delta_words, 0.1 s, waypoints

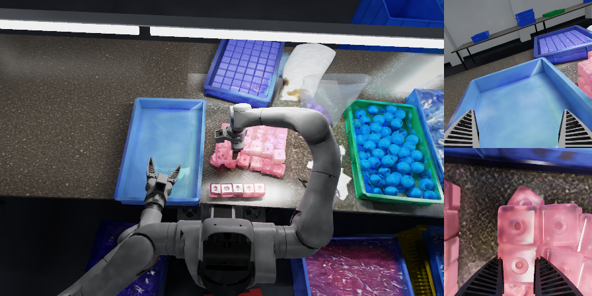R 83 1178 605, -1 100 0, -8 0 100, 44. L -226 1067 497, 3 36 93, 95 30 -14, 119. Camera 1289, 2 88 47, 100 -2 0

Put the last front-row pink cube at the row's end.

R right 3 down 1 tipaway 0 close 10
